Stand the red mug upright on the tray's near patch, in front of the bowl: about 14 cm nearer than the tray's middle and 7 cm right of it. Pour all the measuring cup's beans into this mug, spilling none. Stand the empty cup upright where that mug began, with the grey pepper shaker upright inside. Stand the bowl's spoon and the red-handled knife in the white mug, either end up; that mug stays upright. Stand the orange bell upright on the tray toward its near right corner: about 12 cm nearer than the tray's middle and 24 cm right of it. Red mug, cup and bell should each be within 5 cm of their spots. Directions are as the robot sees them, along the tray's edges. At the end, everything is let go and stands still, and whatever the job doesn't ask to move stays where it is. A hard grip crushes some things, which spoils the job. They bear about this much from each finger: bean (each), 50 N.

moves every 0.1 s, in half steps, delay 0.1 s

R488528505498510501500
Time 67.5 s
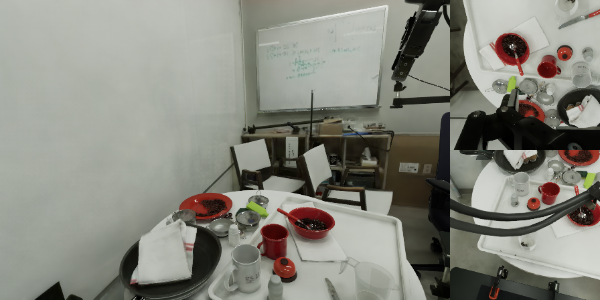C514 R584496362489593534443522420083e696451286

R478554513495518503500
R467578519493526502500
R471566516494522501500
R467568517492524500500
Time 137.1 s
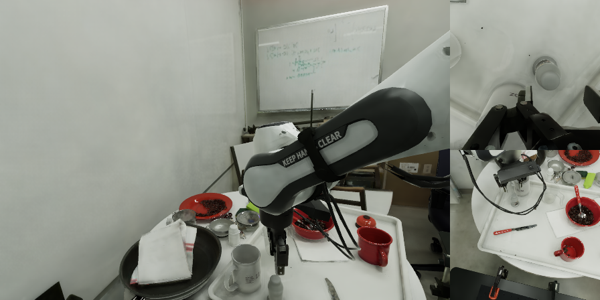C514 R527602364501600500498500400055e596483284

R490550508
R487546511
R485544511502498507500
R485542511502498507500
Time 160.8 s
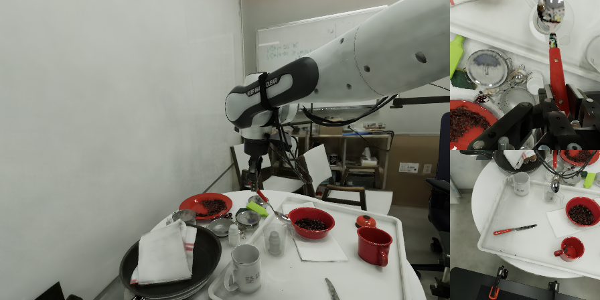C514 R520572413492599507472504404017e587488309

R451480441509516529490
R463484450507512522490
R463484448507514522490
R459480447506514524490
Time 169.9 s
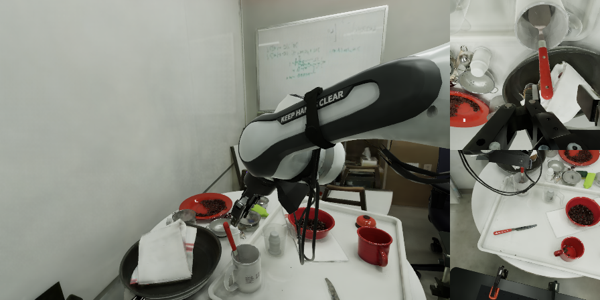C514 R507580378460588525441496419042e599487274

R563534462496534491500
R565534462498536493500
R565536460498538493500
R559532469499534494500
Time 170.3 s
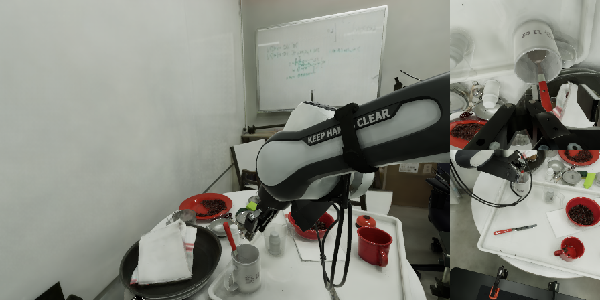C514 R515584371466590526429494429042e603487268

R562536466500536492500
R562540464500538492500
R557536471502534492500
R559538469502536490500
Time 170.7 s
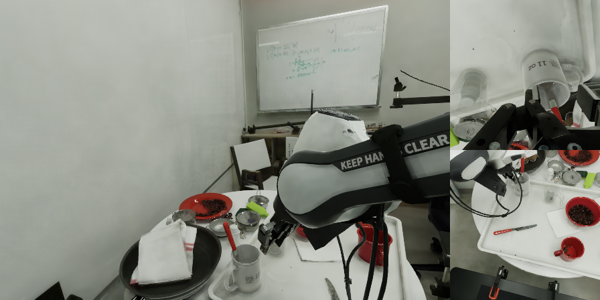C514 R525590363474593527417492445042e609487261

R561540468502538490500
R554536472504534493500
R559540469502536492500
R564542466502538490500
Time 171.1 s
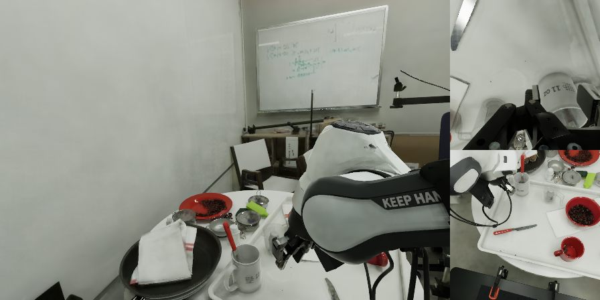C514 R534595356480594528408493461042e614488256

R556536473502534490500e528538460
R559538469502534490500
R562540466500538492500
R557538471502534492500
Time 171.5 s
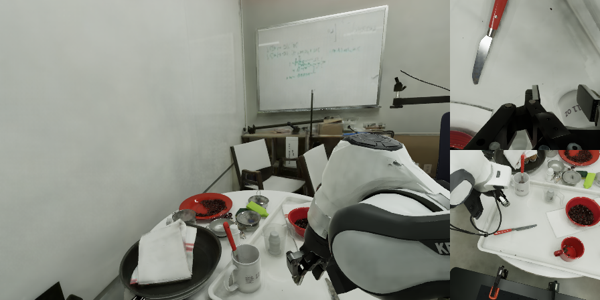C514 R542600350488595528403494478042e619490251

R559540469500536490500
R557538469500534490500
R554536472500534492500
R539526483502524492500
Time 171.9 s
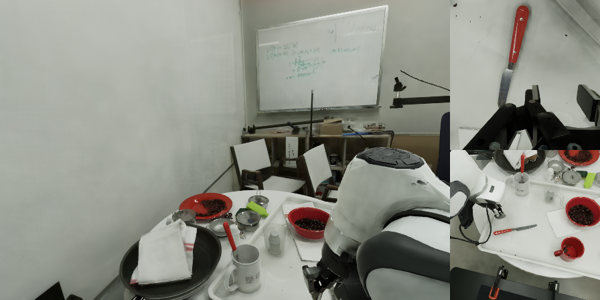C514 R550605343494596527400496495042e624491248

R534522488504520493500
R529520491504518493500
R527520492504518493500
R525518492504516493500
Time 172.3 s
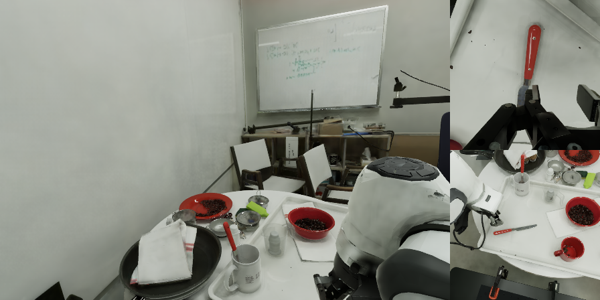C514 R555608340498597526400497504042e626491246

R522516495504514493500
R519514496504512493500
R517514498503510495500
R517514498503510495500
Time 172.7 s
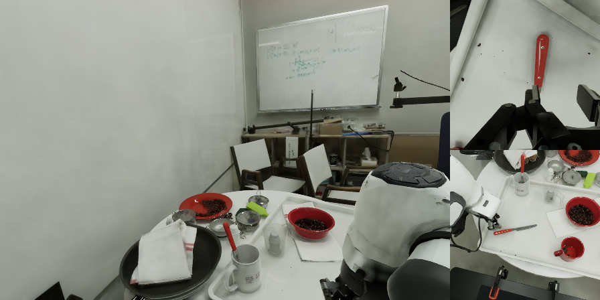C514 R558610338500597525400498510042e628492245

R517514496503510495500
R513512499503508495500
R508510500503506495500
R503508503503504495500
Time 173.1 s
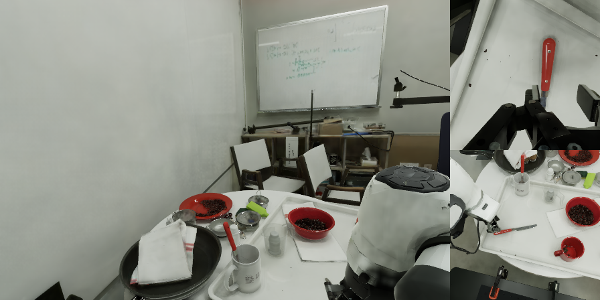C514 R560611337501597524401498513042e628492245

R501506504503502495500
R501506506505502495500
R501506506505502495500
R501506506505500497500
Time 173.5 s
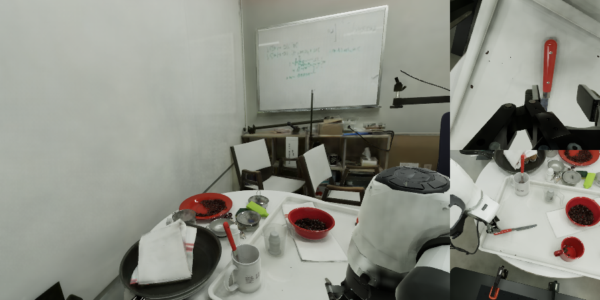C514 R560611336502597524401499514042e629492245

R497504505
R495504503
R495502503
hold
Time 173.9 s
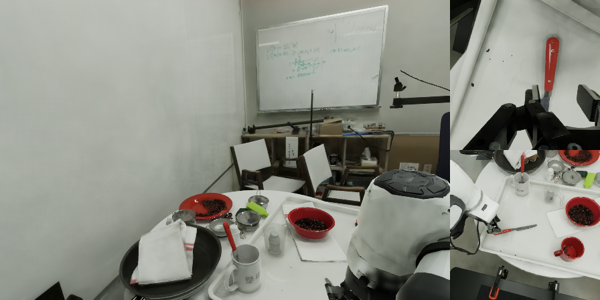C514 R560611337503596526401500514042e629494244

hold
hold
hold
hold
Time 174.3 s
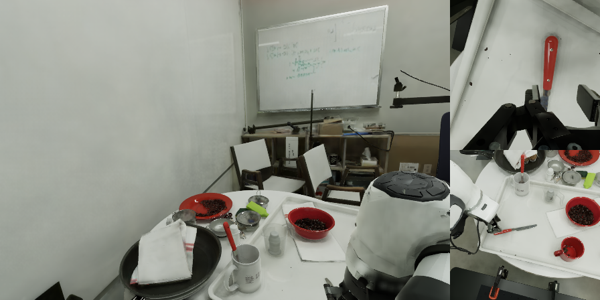C514 R560612337503596527401500513042e628495244

R500524498
R500546498
R500560498
R495550505
R489544512
R485538513
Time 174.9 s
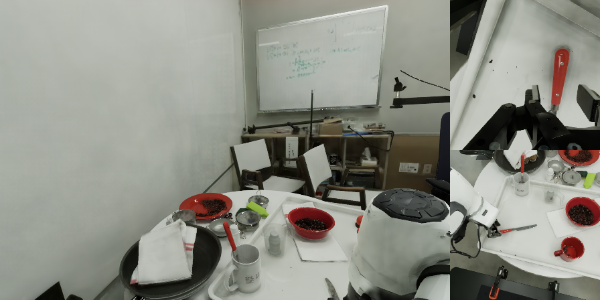C514 R562618336506596526401502514042e627497244

R485534511
R485532511501498506500
R485528509501498506500
R485524509501498506500
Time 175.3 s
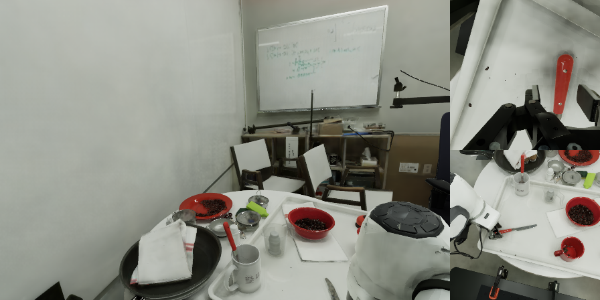C514 R562623336506596526401503515042e625501244

R485524509501496506500
R485522509501496506500
R485520509499496506500
R487514509499496506500
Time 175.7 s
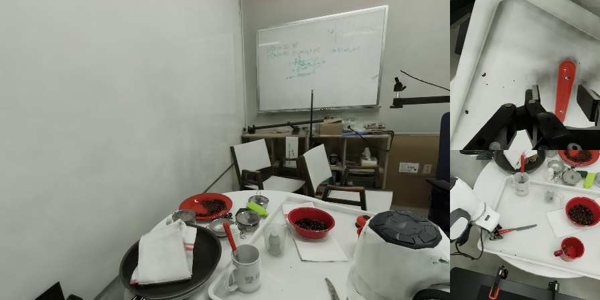C514 R562626336507596526401503515042e624503244

R485508511499496506500
R485504509501498506500
R486502507500498508500
R488502507501498506500
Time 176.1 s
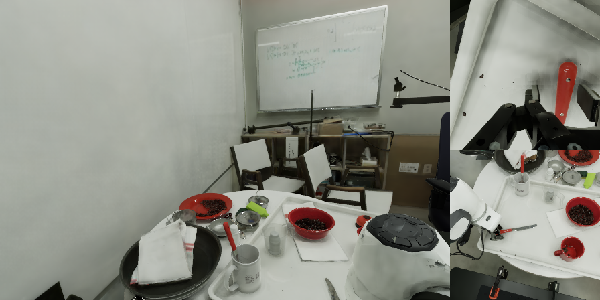C514 R561627336507596526401503514042e623504244

R488502507499498506500
R492502506
R493502504
R495502503
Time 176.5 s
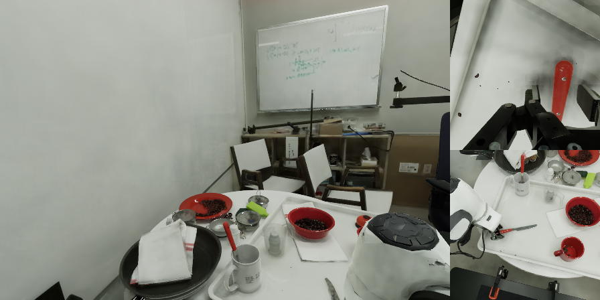C514 R560628337504596526401501514042e622504245

hold
hold
R501498496
R501498496
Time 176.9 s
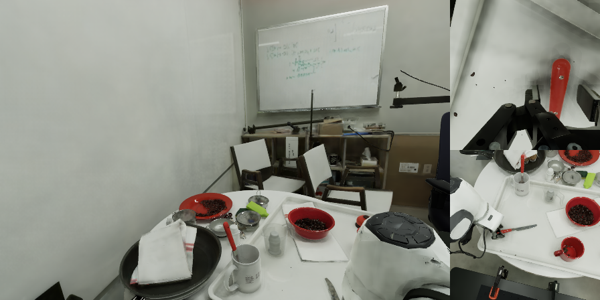C514 R560628338504596526401500514042e621504245

R503498497
R503498497
R503498497
R503498497
R503498497
R503498497500500500460
R503498497500500500460
R503498497500500500460
R502498499500500500470
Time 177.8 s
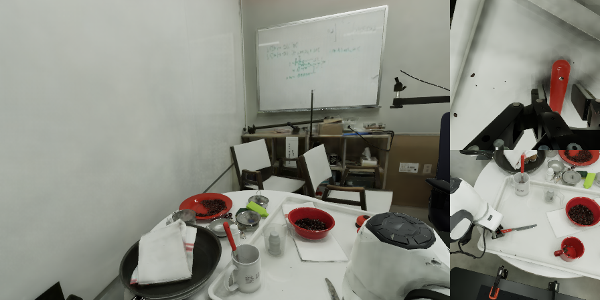C514 R560628337504596526401500513021e621504245

R502498499500500500479
R504498499500500500485
R504498499500500500485
R502498499500500500485
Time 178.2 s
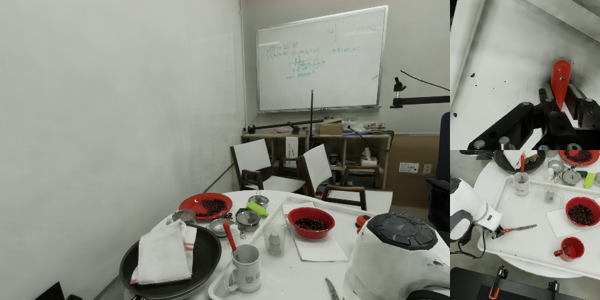C514 R560628337504596526401500513015e622504245

R502500500
R500500500
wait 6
R498480500484504506490
R499460498469508511490
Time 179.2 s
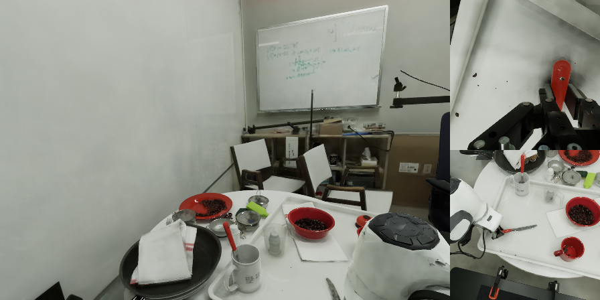C514 R560628337503597526401500513015e621502246

R486434505455510514490
R473414510445512515490
R447396522438512518490
R426386531436512519490
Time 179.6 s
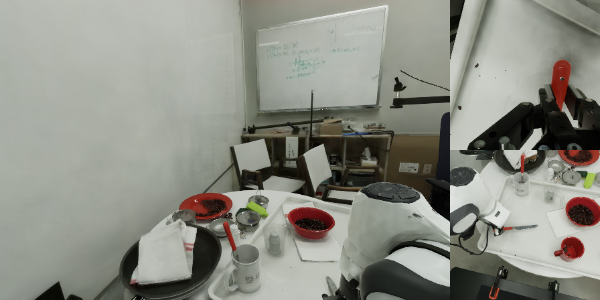C514 R558618339497600508402496519015e616493253

R414380541438512520490
R407376545438510518490
R405376545440508516490
R405376545443508515490
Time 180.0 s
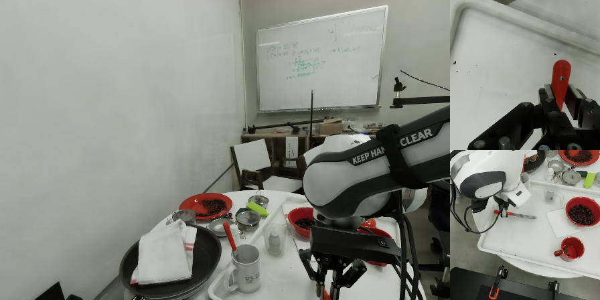C514 R545602347485597479404491528015e606479271

R406376547445506513490
R408376548446506511490
R410376548446506510490
R413378551447506508490
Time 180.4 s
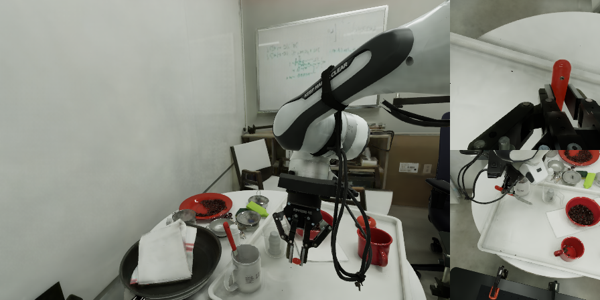C514 R531584354472585455407488535015e600471292

R414384549445506507490
R416388548445506505490
R416388548445506505490
R412388549445506505490
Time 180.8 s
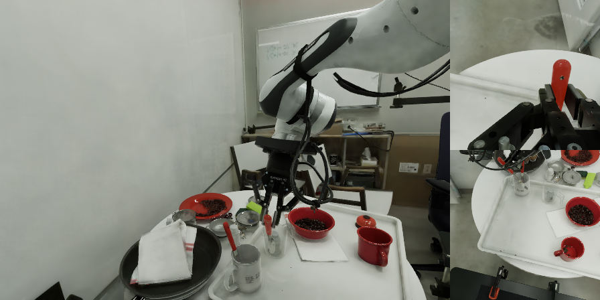C514 R520568362464570439410489541015e598470309

R411394546445506505490
R412402547443506505490
R436456534457502500490
R462506520471498493490e465576559
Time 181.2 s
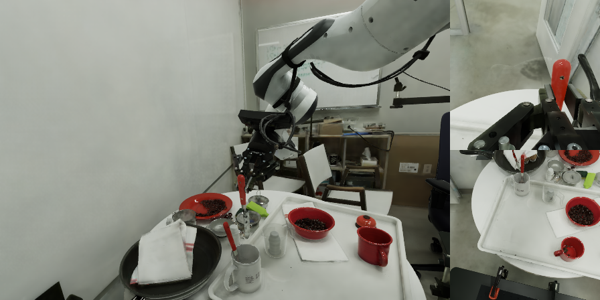C514 R505547371452545425414492550015e596473327

R480546505482494489490e461576534
R487562493487492486490
R490560489491492485490
R496550493491492485490
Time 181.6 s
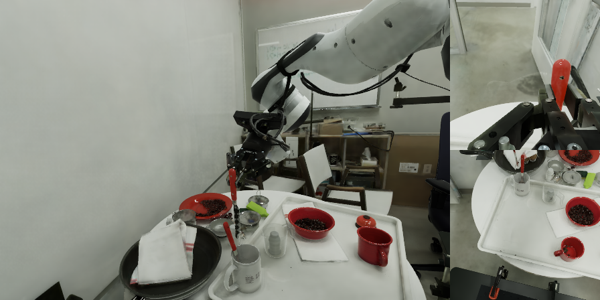C514 R502550373451540423414493551015e594477332

R499540498491492487490
R500536500490494489490
R502534500490494489490e478552515
R502532499490494489490e479548511
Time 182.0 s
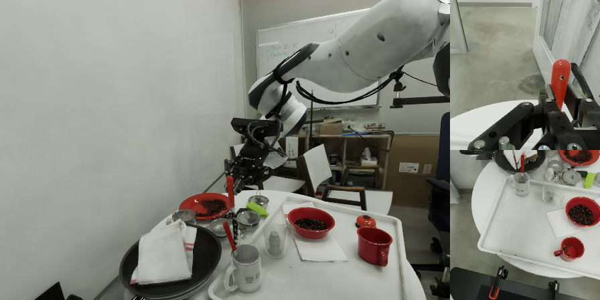C514 R501554373451539422414494551015e592481333

R505530495493494488490
R507528496493492486490
R509522496495492486490
R509520496495492486490
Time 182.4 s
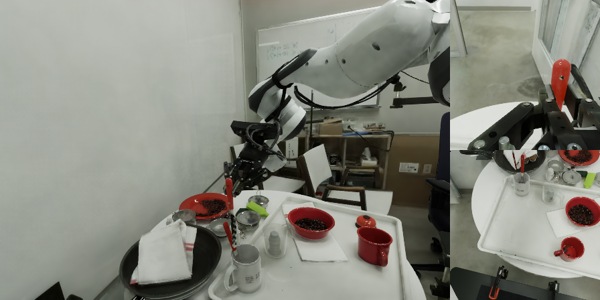C514 R500555373451538422414494551015e591483333

R509520496495494486490
R509520498497494489490
R505518497498496491490
R502512499499498496490
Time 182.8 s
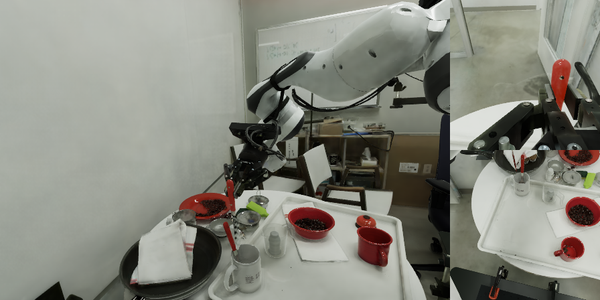C514 R501557372455539420413499549015e590485334

hold
hold
R500492502
R500492502
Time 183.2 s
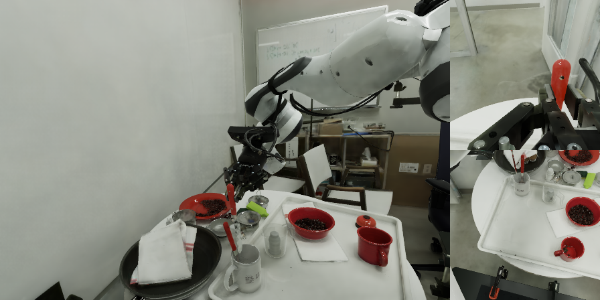C514 R501558372456540419412501548015e590487334

R500494500
R500494498
R500496498
R500496498
R500496498
R500496498
R500526498
R502556500
R502566500
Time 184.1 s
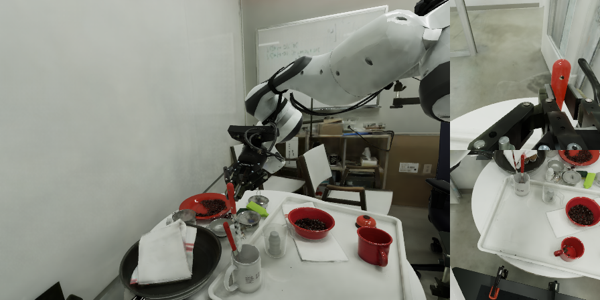C514 R501558372456539419413501548015e589488334

R501588502
R499596506
R497594505e479564503
R497572505e480556499
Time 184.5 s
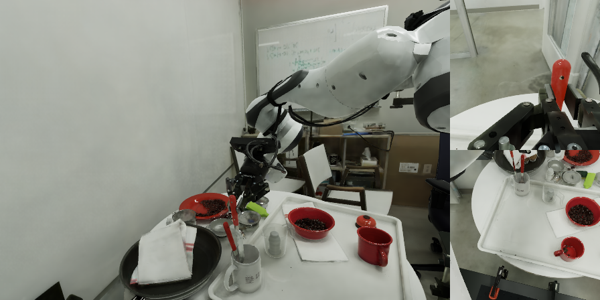C514 R502568372455537419413502549015e588492335

R497564505
R499556504506496499490
R500550502506494499490
R499548504506494499490
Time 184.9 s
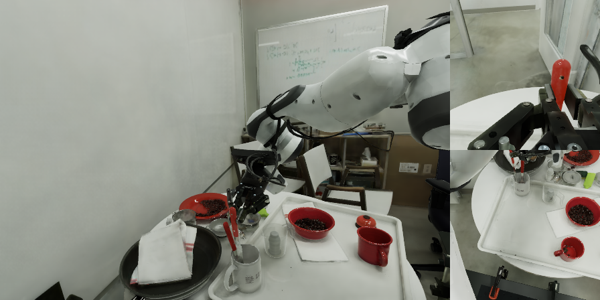C514 R502575373453537420414502551015e587497335

R501544504506494499490
R501542506506496501490e488544497
R501540506506496501490e488546497
R503540505506496501490
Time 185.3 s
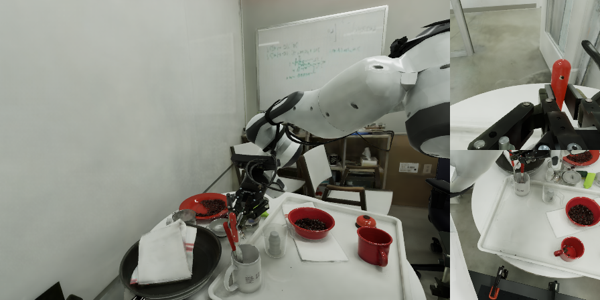C514 R501578373453537420414502551015e586500336

R504542501506494499490
R502536499506494499490
R502528499506494499490
R502522499506494499490
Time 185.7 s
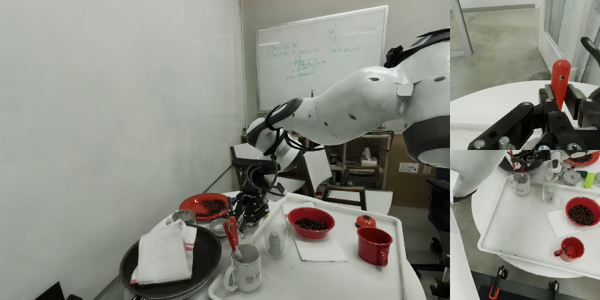C514 R502581373453537420414502551015e585503336

R502518500506494499490
R504516501506494499490
R502516500506496499490
R502514499
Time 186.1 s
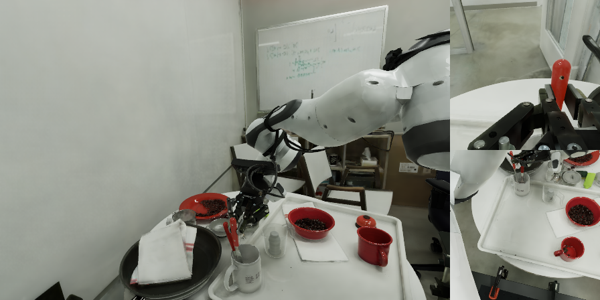C514 R502582373454538420413501550015e585504336

R500510498
hold
hold
R501496502
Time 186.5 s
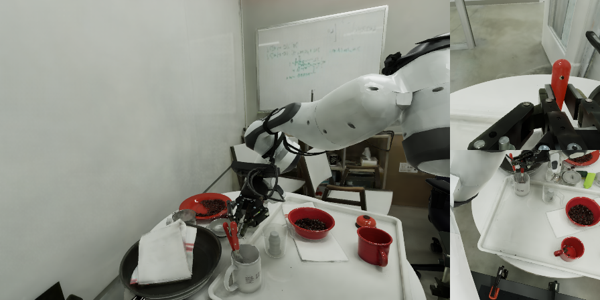C514 R502584373456540420413501549015e584505335

R501494502
R500496502
hold
hold
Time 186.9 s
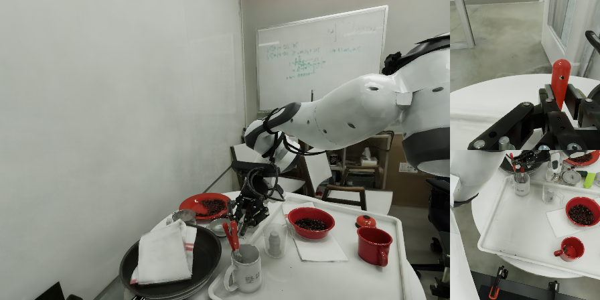C514 R502584373456540420413500549015e584505335

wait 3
R500496500498500501527
R500496500498500501527
R500496500498500501527
R500498500498500500518
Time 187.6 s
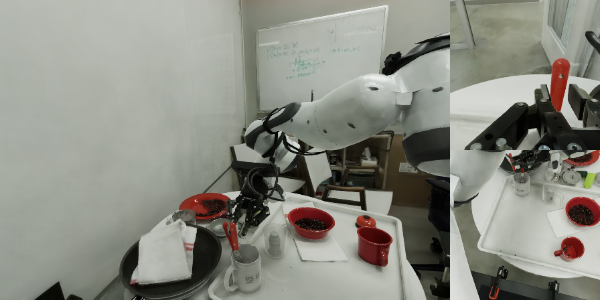C514 R502584373456540420413500549032e584505335

R500498500498500500509
hold
hold
hold
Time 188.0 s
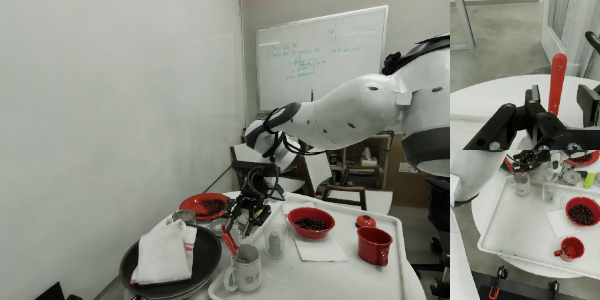C514 R502584373455539420413500549042e584505335

hold
hold
hold
hold
hold
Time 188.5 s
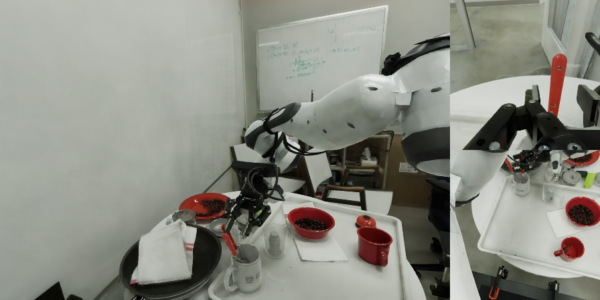C514 R502584373455539419413500549042e585505335

hold
hold
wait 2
R519476531
R536452562
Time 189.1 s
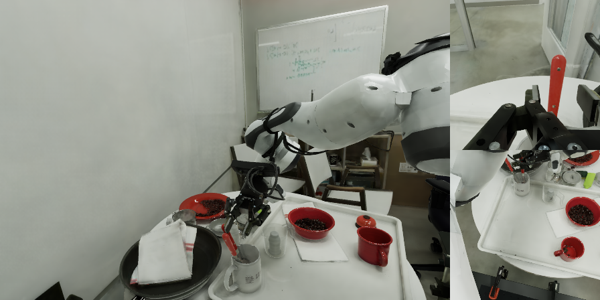C514 R502583374455539419413501549042e585504337

R547416579
R551392585
R545376571e518464527
R538370555e515464516
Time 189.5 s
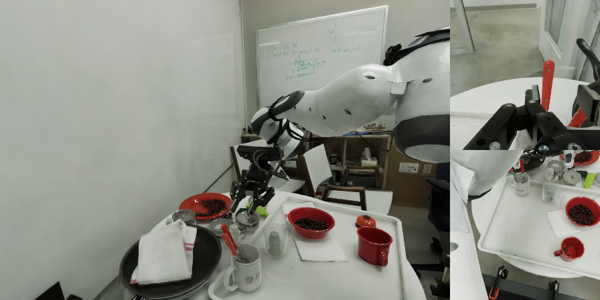C514 R508569386453537419413500550042e588501342

R522414528505496497500
R508458508505496497500
R501494494
R500512490
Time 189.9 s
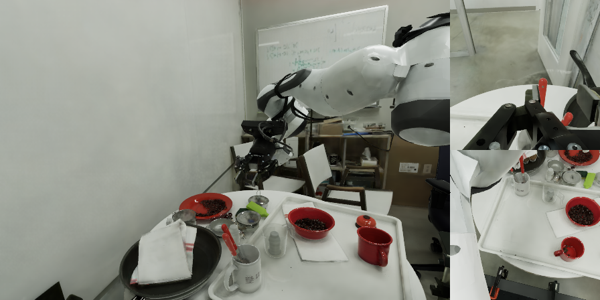C514 R511556391454538420413500550042e590496344

R502516490
R502516492
R501514494
R503512497
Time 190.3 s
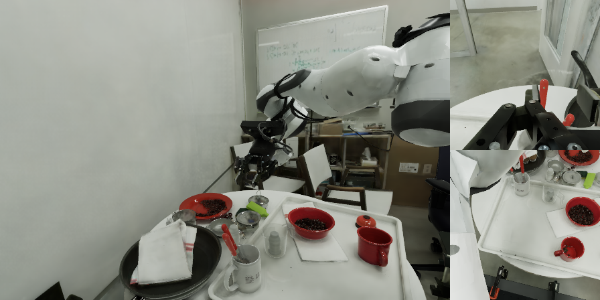C514 R511557390454538419413500549042e589497344

R502506500
hold
hold
hold
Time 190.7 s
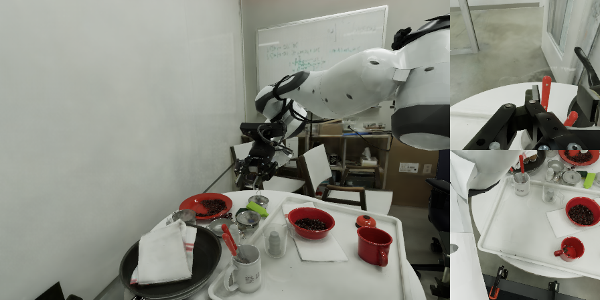C514 R511558389456540419412501548042e589498343

hold
hold
hold
hold
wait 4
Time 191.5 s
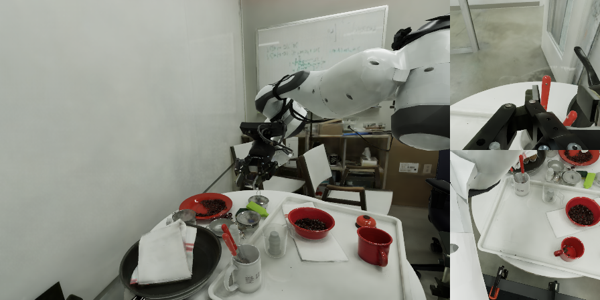C514 R511558389456540419412501548042e589498343

hold
hold
hold
hold
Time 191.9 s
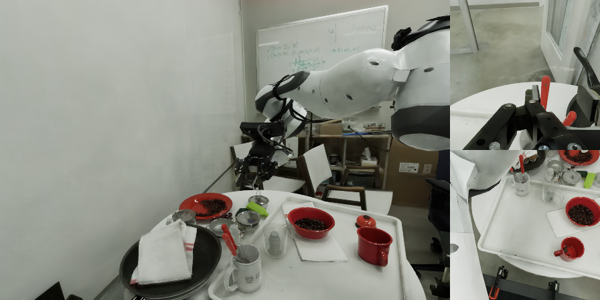C514 R511558390456539419412500548042e589498343

hold
hold
